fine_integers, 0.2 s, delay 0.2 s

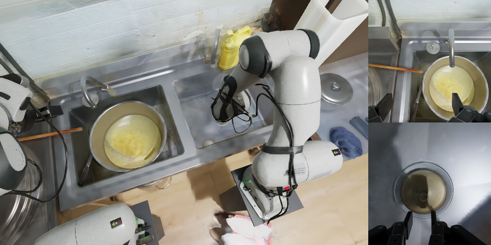R 413 -324 53, -6 1 -100, -74 -68 4, 31. L 351 360 634, 49 0 -87, 1 -100 0, 89. Camera -31 50 1196, 38 -13 -92, -32 -95 0
41294,-32358,5308,28563,-12571,-965,3144,35074,35970,63364,30407,118,7894,8923

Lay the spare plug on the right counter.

32040,-24152,7256,28918,-9066,-4563,3203,35075,35971,63368,30407,117,7896,8925
